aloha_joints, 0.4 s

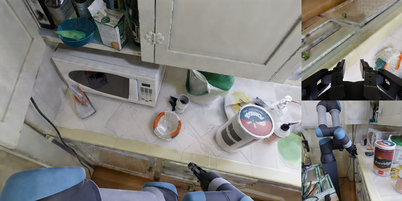R joints -282 -119 155 -110 -58 -232, 226 -203 75, 57 12 -81, 65 53 53, 30. Camera 145 3 883, 46 -13 -88, -26 -97 0
[-4.930, -2.069, 2.708, -1.928, -1.013, -4.046, 0.36]

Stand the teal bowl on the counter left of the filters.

[-4.510, -2.250, 2.576, -1.917, -1.063, -3.384, 0.36]
